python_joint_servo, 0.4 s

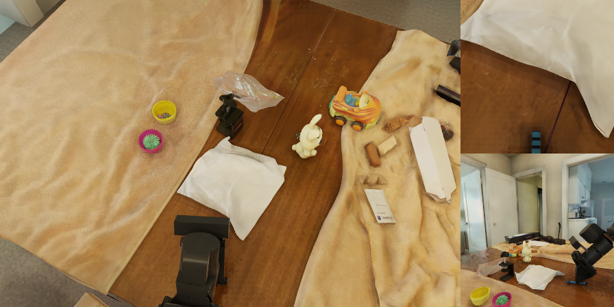R joints 24 68 21 1 -2 -4, 246 109 13, 63 30 -72, 47 -88 3, 5. Camera 142 -6 752, 40 25 -88, 53 -85 0
arm.servo_j([0.412, 1.190, 0.361, 0.023, -0.027, -0.078])
arm.gripper.move(0.005)

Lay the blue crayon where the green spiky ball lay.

arm.servo_j([0.377, 1.176, 0.348, 0.031, -0.105, -0.104])
arm.gripper.move(0.020)
